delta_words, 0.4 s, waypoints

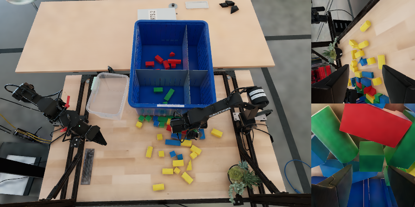R 161 984 358, -2 94 34, -100 0 -5, 39. L -240 800 202, 71 56 -42, -52 83 22, 39. Camera 1026, -1 90 44, 100 1 0

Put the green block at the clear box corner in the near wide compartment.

R left 1 down 9 away 7 tipaway 1 close 26 L right 2 down 5 tipleft 1 open 1
